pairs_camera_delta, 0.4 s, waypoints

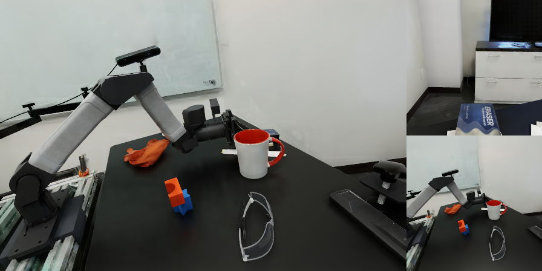R 166 1 676, 98 -18 -5, 3 42 -91, 48. Camera 335, -16 -90 -41

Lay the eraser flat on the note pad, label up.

position x=-1 y=+0 z=-1 rotation rx=-0.1 ry=+0.0 rz=+0.4 grip=+26
